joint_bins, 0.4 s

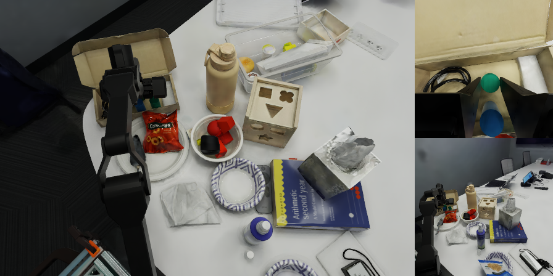R joints 52 149 130 -37 -1 5, 385 501 63, 34 45 -83, 74 -67 -6, 26. Camera 156 3 761, 32 29 -90, 66 -75 0

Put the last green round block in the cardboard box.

128 131 129 129 128 128 65
